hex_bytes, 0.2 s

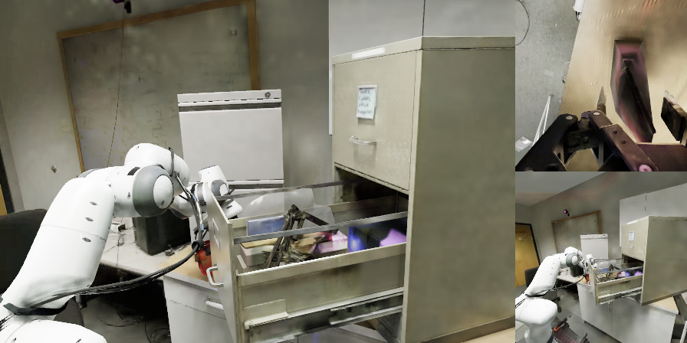R -87 581 1135, 28 96 -3, 23 -4 97, 57. Camera 680, -1 23 97, 100 5 0

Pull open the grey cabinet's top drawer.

7F18185AD7AF7F8797000
